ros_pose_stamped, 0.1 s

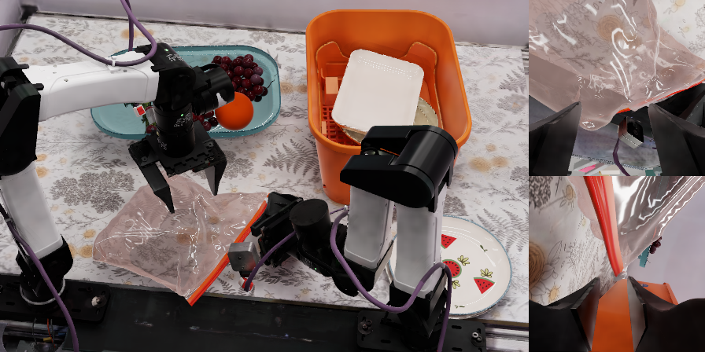R 204 -45 60, 63 70 -33, 22 26 94, 31. L 155 86 128, 5 2 -100, 59 -81 1, 70. Camera -694 -139 1145, 66 8 -74, 12 -99 0
right_pose: {position: {x: 0.2039, y: -0.0447, z: 0.0602}, orientation: {x: 0.289, y: 0.764, z: 0.537, w: 0.211}}
right_gripper: {position: 0.0307}
left_pose: {position: {x: 0.1550, y: 0.0860, z: 0.1283}, orientation: {x: -0.950, y: -0.312, z: -0.025, w: 0.001}}
left_gripper: {position: 0.0705}

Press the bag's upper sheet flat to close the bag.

right_pose: {position: {x: 0.2032, y: -0.0370, z: 0.0613}, orientation: {x: 0.280, y: 0.768, z: 0.539, w: 0.202}}
right_gripper: {position: 0.0301}
left_pose: {position: {x: 0.1553, y: 0.0924, z: 0.1174}, orientation: {x: -0.947, y: -0.320, z: -0.028, w: 0.018}}
left_gripper: {position: 0.0704}
